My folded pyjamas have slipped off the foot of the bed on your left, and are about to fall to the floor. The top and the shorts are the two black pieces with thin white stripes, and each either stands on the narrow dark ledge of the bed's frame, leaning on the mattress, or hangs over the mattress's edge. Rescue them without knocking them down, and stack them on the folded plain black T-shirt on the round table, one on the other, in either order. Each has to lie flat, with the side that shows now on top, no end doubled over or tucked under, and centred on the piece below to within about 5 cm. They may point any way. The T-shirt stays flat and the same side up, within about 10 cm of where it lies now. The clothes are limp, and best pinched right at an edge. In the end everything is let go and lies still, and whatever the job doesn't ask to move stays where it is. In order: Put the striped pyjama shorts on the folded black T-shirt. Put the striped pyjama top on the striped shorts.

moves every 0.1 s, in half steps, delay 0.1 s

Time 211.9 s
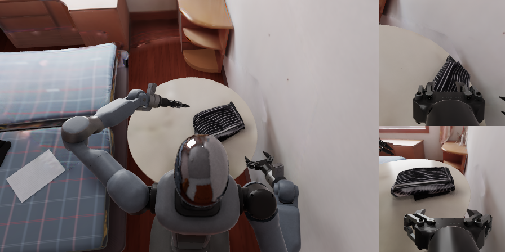C562 R595786368481559579598503521103e591741214 L500779433583550523554435446055e393702345

hold
hold
hold
hold
hold
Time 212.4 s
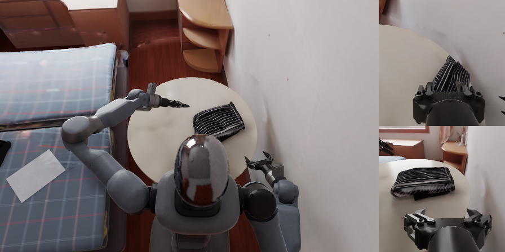C562 R595786368481559579598503521103e591741214 L500778433583550523554435446055e393702345

hold
hold
hold
hold
hold
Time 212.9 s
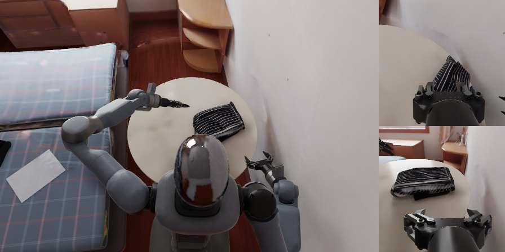C562 R595786368481559579598503521103e591741214 L500778433583550523554435446055e393702345

done
